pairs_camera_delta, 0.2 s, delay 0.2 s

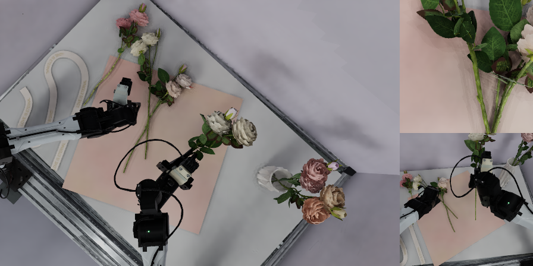R -18 53 1001, 61 -72 34, -73 -68 -13, 12. L -226 -98 1265, 33 -40 85, 94 25 -24, 31. Camera 1350, 0 -8 -100

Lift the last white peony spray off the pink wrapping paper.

R: position x=+23 y=+19 z=-80 rotation rx=+11.4 ry=+7.6 rz=+1.1 grip=-12 | L: position x=+13 y=+9 z=+9 rotation rx=-5.9 ry=-7.5 rz=-6.7 grip=-1
